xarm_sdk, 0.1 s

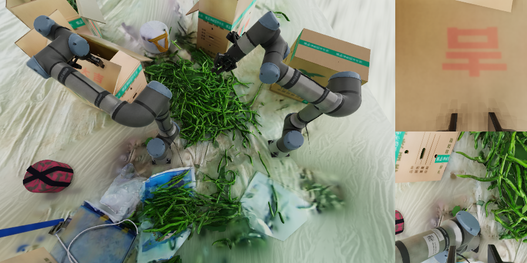R 293 83 557, -6 61 -79, 8 -78 -62, 33. L 446 739 469, 27 -14 -95, 47 88 0, 33. Camera -295 231 1208, 37 -5 -93, -6 -100 3
right.set_servo_cartesian([292.6, 82.7, 557.1, -142.0, -0.1, 5.9])
right.set_gripper_position(325)
left.set_servo_cartesian([446.4, 739.2, 469.2, -179.9, 17.9, 152.3])
left.set_gripper_position(319)

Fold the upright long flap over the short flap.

right.set_servo_cartesian([292.5, 82.5, 557.0, -141.9, -0.1, 5.9])
right.set_gripper_position(322)
left.set_servo_cartesian([456.7, 737.3, 445.5, -180.0, 15.6, 152.2])
left.set_gripper_position(315)
